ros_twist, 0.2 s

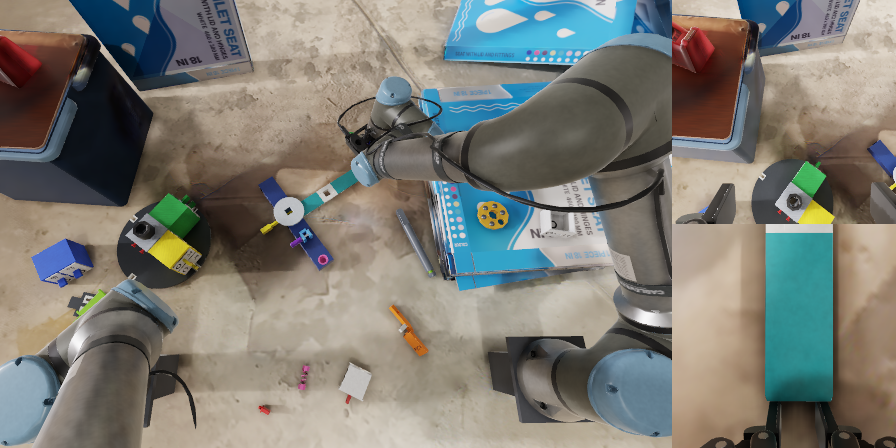R 583 -102 16, -10 14 -98, 81 58 0, 26. L 370 506 609, 49 -1 -87, 2 -100 2, 87. Camera 75 7 945, 33 -1 -94, -1 -100 1

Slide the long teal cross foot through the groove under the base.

right_twist: {linear: {x: -0.001, y: 0.024, z: -0.001}, angular: {x: 0.00, y: 0.00, z: 0.00}}
right_gripper: {position: 0.025}
left_twist: {linear: {x: 0.000, y: 0.000, z: 0.000}, angular: {x: 0.00, y: 0.00, z: 0.00}}
left_gripper: {position: 0.087}
